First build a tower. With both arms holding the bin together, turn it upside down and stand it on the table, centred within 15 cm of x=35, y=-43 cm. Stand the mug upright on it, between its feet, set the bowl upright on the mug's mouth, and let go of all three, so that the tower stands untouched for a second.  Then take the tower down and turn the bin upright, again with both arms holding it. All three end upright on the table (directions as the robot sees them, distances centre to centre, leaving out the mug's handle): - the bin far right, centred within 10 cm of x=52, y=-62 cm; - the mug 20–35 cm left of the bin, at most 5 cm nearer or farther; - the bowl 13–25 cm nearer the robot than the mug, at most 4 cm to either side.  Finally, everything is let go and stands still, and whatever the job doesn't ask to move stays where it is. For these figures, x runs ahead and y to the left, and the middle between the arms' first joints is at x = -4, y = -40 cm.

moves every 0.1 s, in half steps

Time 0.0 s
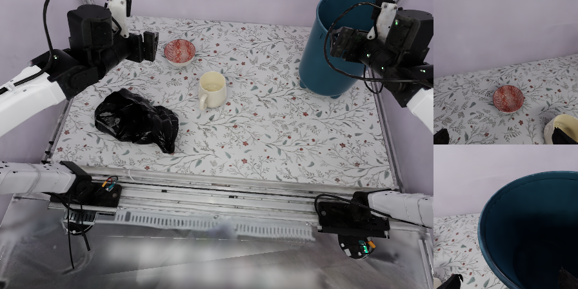C565 R586618386489539591598519503094 L449617388526535590595504470094

R496488504496494496500 L518520501494504504495
R492474507489488491500 L536538502488506507495
R487464513483478485492 L560566504479510513484
R479452517481470479492 L578580505473514516487
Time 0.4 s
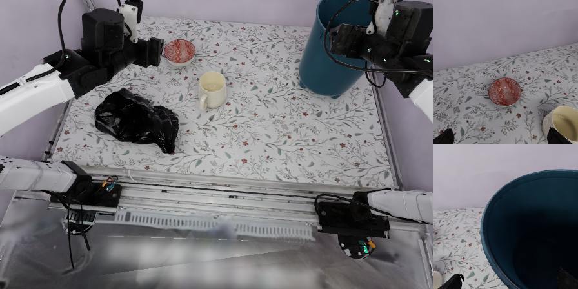C565 R584616388487545588599515507090 L455626388527544586594507467082

R479462515476464475483 L586580504473514518479
R479478511470460470488 L588574504473514516486
R477498510466454468480 L590576504475514514479
R474508506464452466487 L592578504475514514486
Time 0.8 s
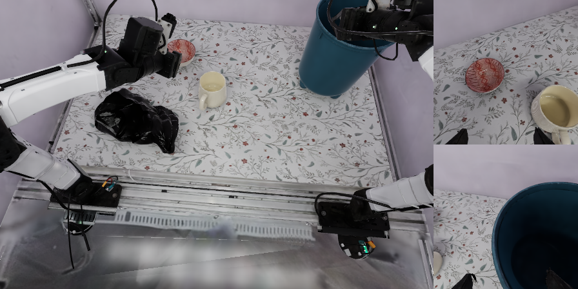C565 R581612393479557579597504523068 L468641389528560575590511458056

R476518502464452468480 L588582504475514514479
R478520497464454470487 L588582504477514512487
R482518493468458474480 L579576509480512507483
R483516491470462476488 L569572512484510505490
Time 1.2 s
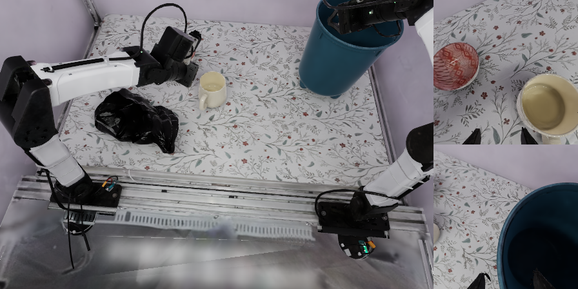C565 R578614397474572564591495541044 L479657390526571565586514451034

R487514485475468480492 L553558517490506501494
R487510483479472483500 L541544521496504496500
R491508479483480491500 L531516518501502492500
R493502480490486495500 L529490516505502490500
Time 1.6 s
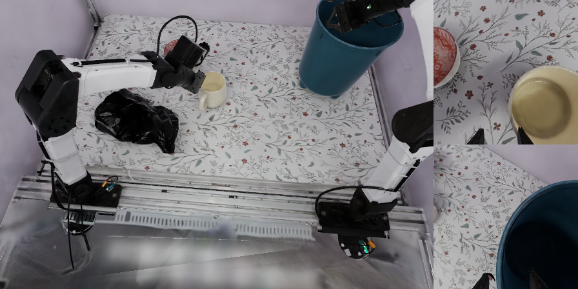C565 R577617397475580554586493551040 L483668392524576560585514449031

R493496482494490498500 L525476512507502490500
R491490489498492500500 L521476511505502490500
R494488494502494502500 L521478509505502492500
R494488496 L519478509505502492500
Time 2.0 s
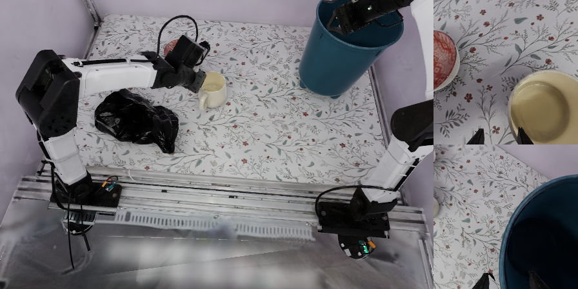C565 R577617395475582552585493553040 L484667392525575561585513449031

R494490496 L517480509503500492500
R494490496 L512486505504500494500
R496490498 L508494501
R498492498
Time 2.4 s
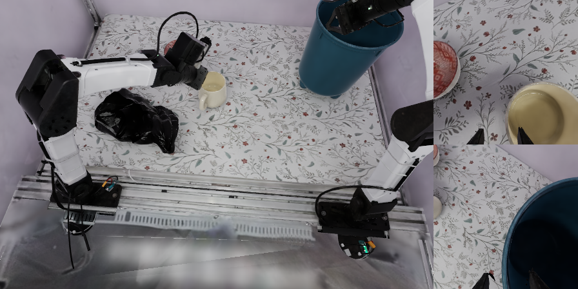C565 R577616395473581552584493554040 L485664394528572563585512449031

R500494500 L500504498
L500504498
L498504498
L500504498
L498504498
L498504498
L498504498
L498504498
L498504498
L498504498
L498504498
L498504498
L498504498
L498504498
L498504498
R497520508 L507522508
R493540516 L513538515
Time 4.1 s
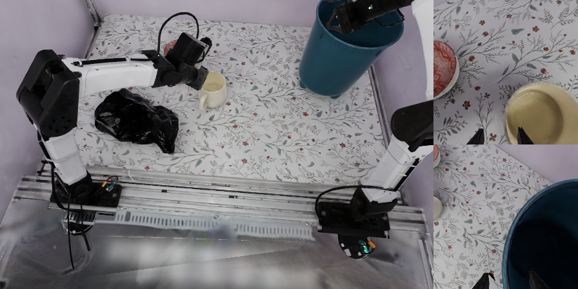C565 R577617395473581552584493554040 L486666394528573563585512449031

R489558523 L520550523
R488562527 L524544527
R488546529 L526522526504500496500
R490532527506502502500 L518516523
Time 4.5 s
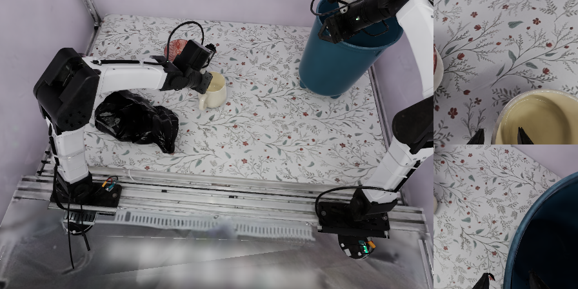C565 R575626397473583549583495555040 L489673396528573562585511449031

R493518520506502502488 L511512517502500500491
R495514514504502500488 L505510512502500500491
R497512508502502500481 L501508508500500502485
R496512504500502500488 L496506506500500502491
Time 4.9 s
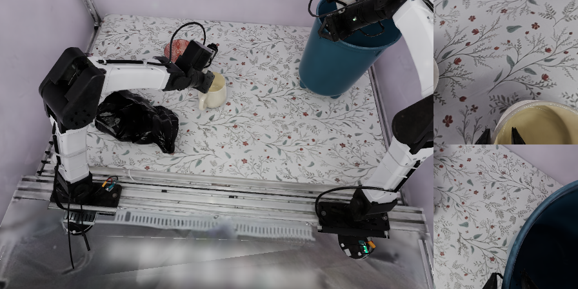C565 R575627400472581552583493555021 L491674398529572563585510449017

R498512502500502500492 L496506504498500504494
R500514500 L494508502
R500514500 L494508502
R500510500 L494508502
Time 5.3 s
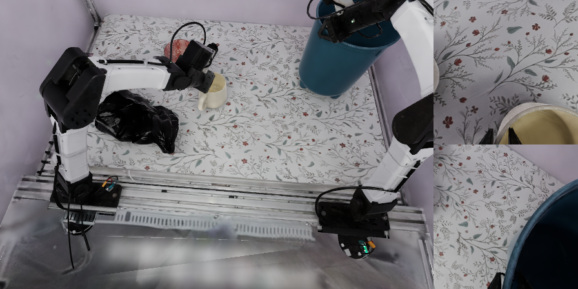C565 R574629400472581551583494555017 L491674398529572563586511449014

R500500500500502500483 L494506500498500504486
R500496500502502500483 L496506498498502504486
R500498498500500500489 L498506496498502502488
R498506496496500502490 L496506496498502502488
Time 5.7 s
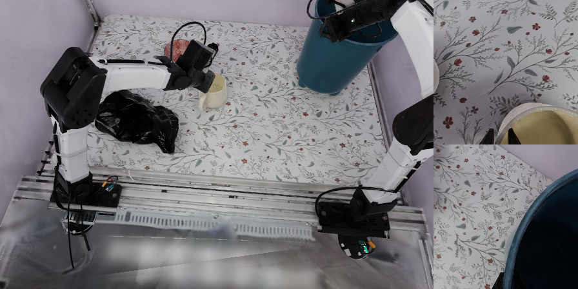C565 R575628401473580553584492554010 L491674398528572563585511449013

R498506496496500502490 L498506496498502502488
R498504496496500502490 L498506496
R494490498500500504490 L504476506504500498490
R492476501504500506490 L509448513511500491490
R488462503508500507490 L515420521517498487490
R488460503508500507490 L518418523517498485490
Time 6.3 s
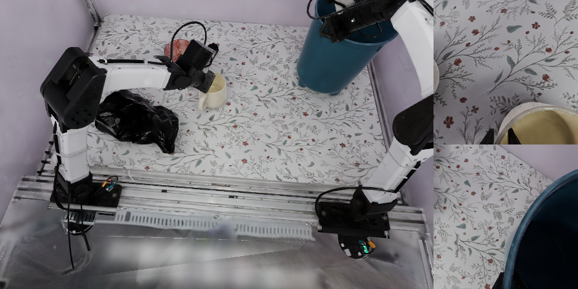C565 R575628401473580553584492554010 L491674398528573563585512449013

R482452503511498509490 L522390529523498478490
R476442502513496511490 L528360534528496472490
R478446501513496509490 L528362534528496470490
R480452501513496509490 L528364534530496470490
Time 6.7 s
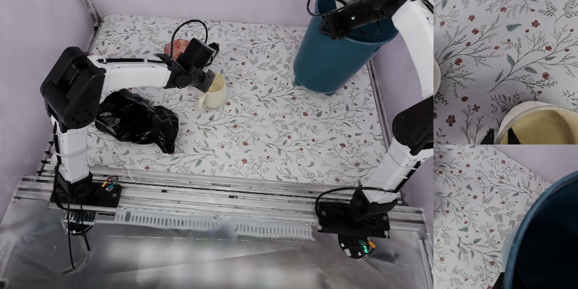C565 R573626401472579555584493553010 L491674398527574562584513448012

R478450499513494509490 L533336540536494464490
R482452499513494509491 L533340538534494464490
R482454501513496509491 L533340538534494464490
R482456501511496509491 L530346536534494464490
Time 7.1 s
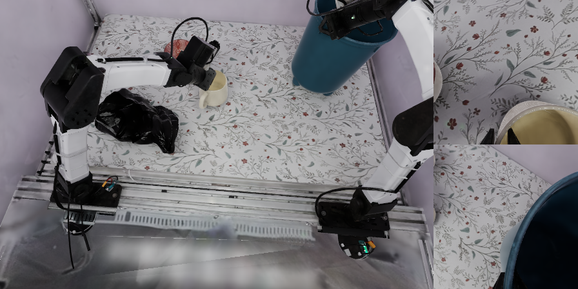C565 R573625400472579555584493553010 L492672399528573563584513448012

R484458503510496507491 L526352534532494466490
R484458503510496507491 L526354532532494466490
R486460503510494507491 L526354532532494466490
R488466503508494507491 L524358531532494468490
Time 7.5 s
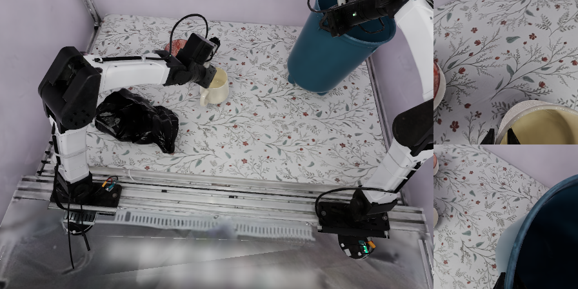C565 R572621401470576557584493553009 L492667400530570565585512448012

R490480501506496506492 L522378529528494470490
R477490489500496504492 L518390527524494474490
R469494478498498502492 L512412525517496481490
R450498465 L508432536509498489490
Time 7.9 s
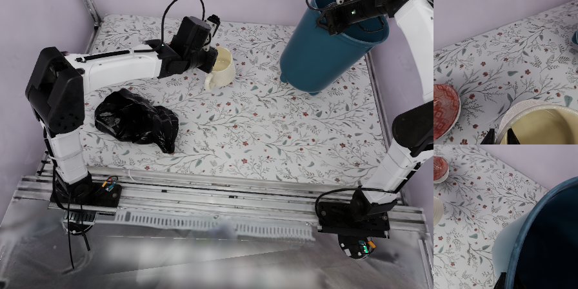C565 R567619399466575557583495556008 L495649403536558573587508451012

R439502456 L507444546
R445506453498504498492 L504458566500500500490
R456510465498508496492 L507482582496502506490
R475514482500512494492 L511524577491506511490
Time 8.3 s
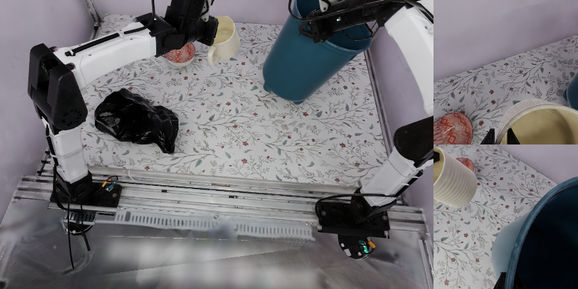C565 R554618390460575553580500560008 L496630414538548579589505455012

R481518489501514492492 L513568577485508517490
R481520487501514492492 L515588575481512521490
R477518485501514492492 L519584575483514519490
R467518482501512492492 L515588577485514515490
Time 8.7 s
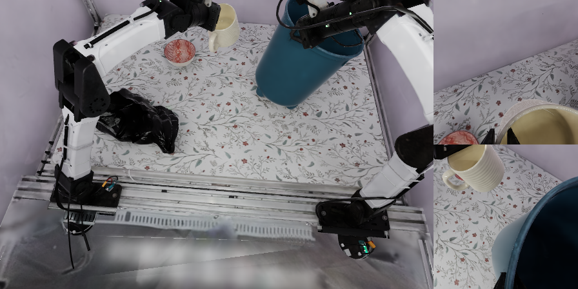C565 R547618385460575553580500560008 L497631427536551578588508454012

R461520478501512492492 L509594576487514513490
R475520490501514492492 L507594554487512513490
R471520486502514494492 L511616539485512513490
R467520484502516494492 L512632525485512513490
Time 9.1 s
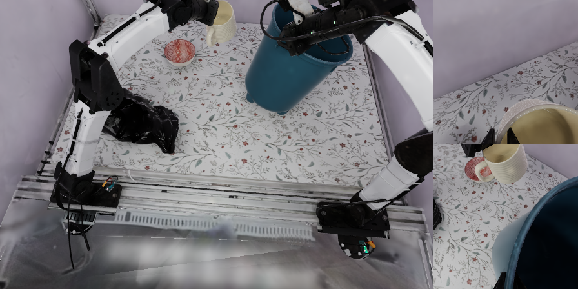C565 R539618379460575552580500560008 L495637436535553577588511453012

R456520477502516494492 L517636515485514509490
R446520469502514494492 L519640509486512507490
R446520469502514494492 L512650501483510509490
R450522473502516494492 L506662494477510514490
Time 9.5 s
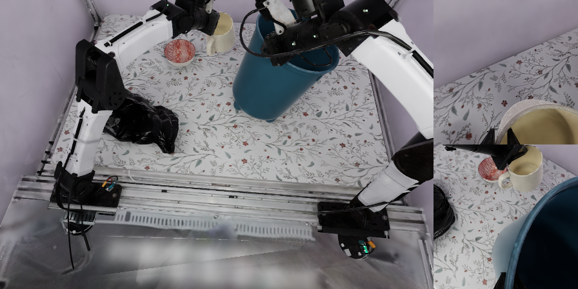C565 R528617372459575552579501561008 L496646436535557574586511451012

R473522492502518494492 L506634496481508511490
R482522499501518492492 L503640488477508514490
R486522507501518492492 L497648480473508516490
R480524503499516492492 L492664472467508520490
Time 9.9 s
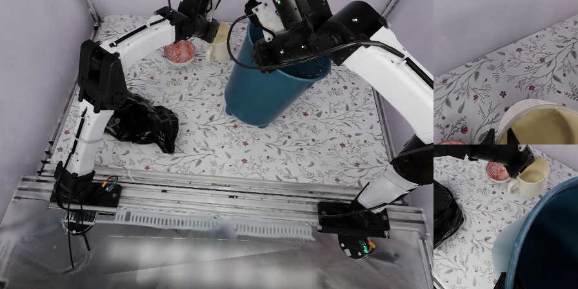C565 R521617366459575552580502560008 L495655435533563571586512450011

R487524509499514492492 L494652474469508518490
R493524514501512490492 L494640476471508516490
R491526511501514490492 L496618476475508514490
R478528503501514490492 L499600480479508509490
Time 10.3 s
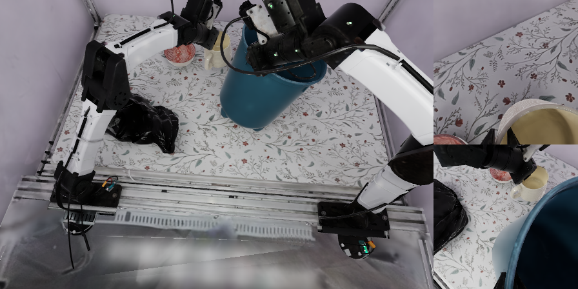C565 R518617364459575552581502559008 L495662434530567567585513449011

R478530503501512490492 L499592482481508509490
R482538505499512486492 L499592482481508509490
R493546508499512484492 L499592482481508509490
R495554510497512482492 L499592484483508509490
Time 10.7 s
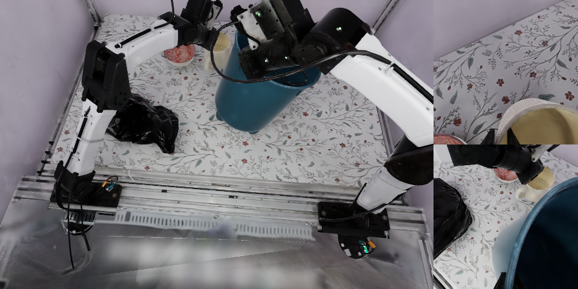C565 R514617361460575553581501559008 L495664434531569566585512448011

R499560510497512480492 L499586484482508507490
R505564512495512480492 L497566486486506507490
R509568515495514478492 L497532492492504503490
R511572515493514478492
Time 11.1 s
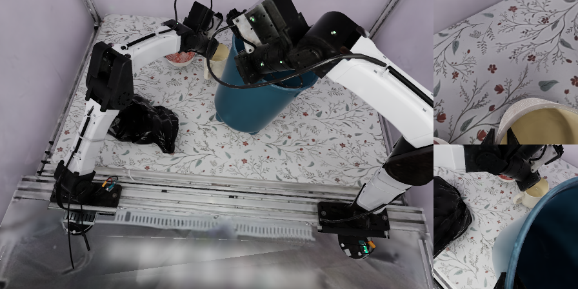C565 R512618360461575554581499559008 L495674432530574560583511445011

R513574515493514478492
R517576517492514476492
R521580519490514475492
R521580519490514475492
R521580517490514475492
R521580517490514477492
R521578517490514477492
R521578517490514477492
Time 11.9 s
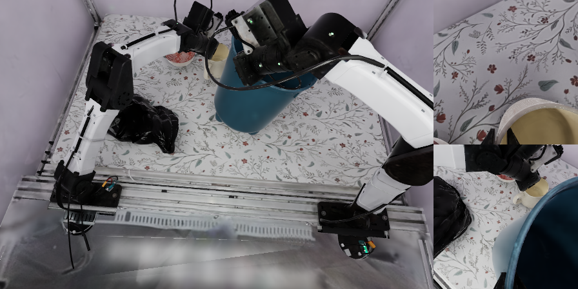C565 R512618360462575554581498559008 L495674432531574560583511445011

R521578517490514477492
R521578515490512477492
R521574513488510477492
R523572511487508479492
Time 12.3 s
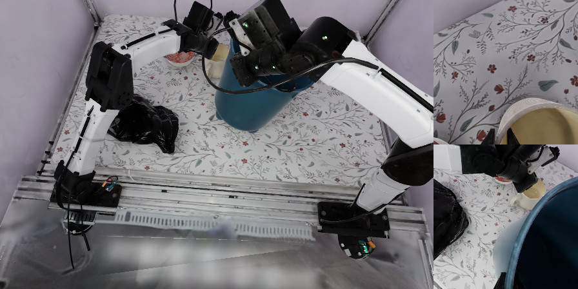C565 R511620361465574558583496556008 L495674432531574560583511445011

R522566505487506481492
R524560498485504481492
R524558496483504481492
R524556494483504483492
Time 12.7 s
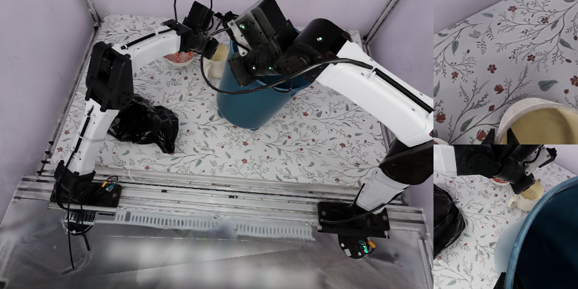C565 R511621362466573559583494555008 L495674432531574560583511445011

R524554494483502483492
R524552492483502483492
R523552490483502483492
R523552490483502483492
R520522499493502490492 L500490500500500500520
R514492505504502496492 L500478500500500500520
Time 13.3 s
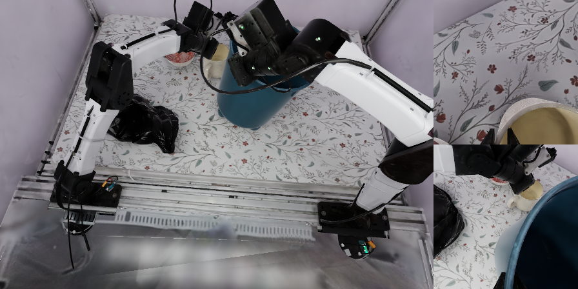C565 R511621362466573559583494555008 L495674432531574560583511445020

R511476509510502499492 L500472500500500500518
R503454516516500505508 L500472502
R497434518523500509500 L502468504
R485430519527500510514 L502470506
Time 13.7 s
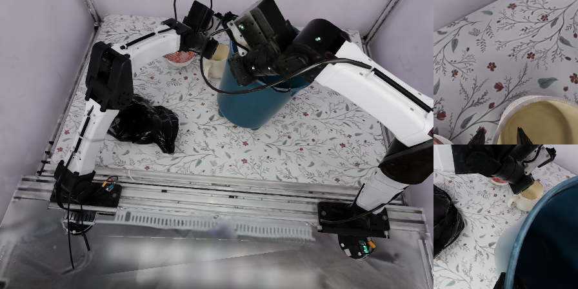C565 R511621363466573559583494555010 L494674431530575559582511444029

R473426520529500512500 L502474506
R457426521529500512500 L500454504506500496500
R449422521531502514494 L496434504508498493500
R443418520531502516500 L494424500510498493500
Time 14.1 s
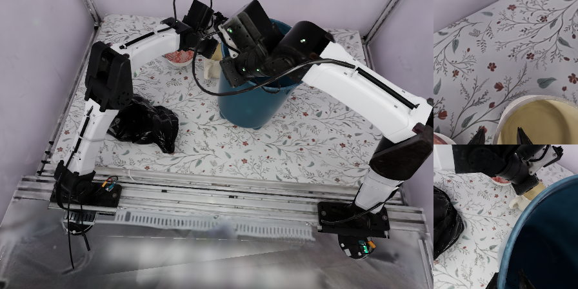C565 R507624364468574559583492555020 L494673431530575559582510444029

R445418518531502518500 L490418497510498493500
R449414519531504520504 L487426491506498496500
R453412519531504520500 L483444487
R459408521529504520509 L479464479496498504500
